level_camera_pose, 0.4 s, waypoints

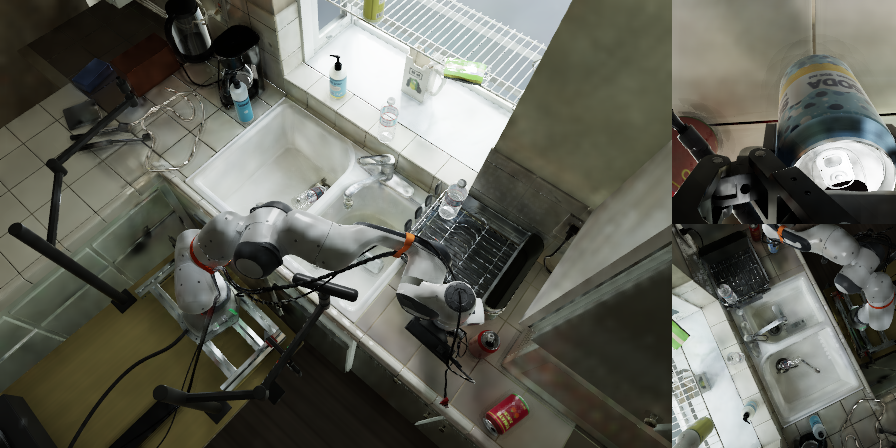R 299 1258 306, 8 99 7, -71 1 70, 67. Camera 1376, 0 89 45, 100 0 0
R575815327508599507429501570067

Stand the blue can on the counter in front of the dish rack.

R579821327510599510426501568066
